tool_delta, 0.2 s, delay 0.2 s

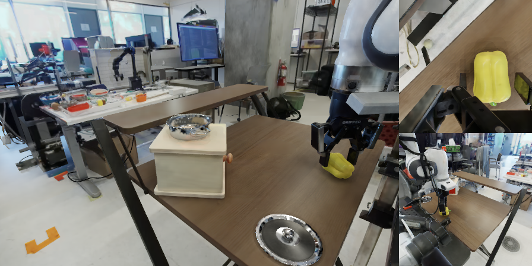R 312 258 430, 0 100 0, -100 0 -5, 62. Camera 287, -1 37 93, 100 4 0

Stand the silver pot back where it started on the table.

R500508428501500498501
